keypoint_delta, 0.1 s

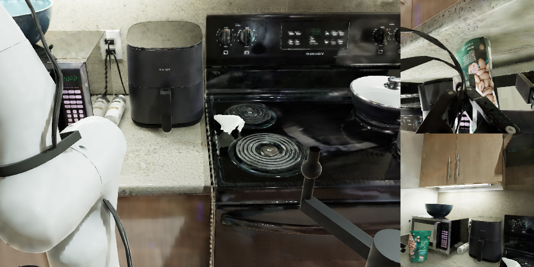R -564 609 913, 40 56 73, -85 -7 52, 59. Camera 697, 0 51 86, 100 0 0

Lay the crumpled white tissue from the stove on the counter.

R486472475499505492511506493
